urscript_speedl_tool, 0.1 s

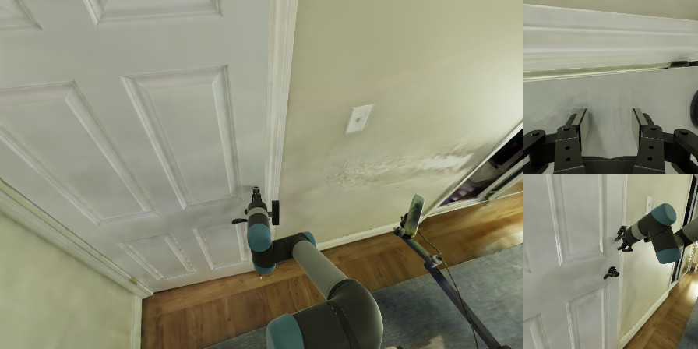R -21 859 577, -5 45 89, 3 89 -45, 40. Camera 1117, 0 78 62, 100 0 0

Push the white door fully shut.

speedl(in_tool([-0.009, -0.016, 0.036, 0.03, -0.02, -0.01]), a=5)
rq_move(135)
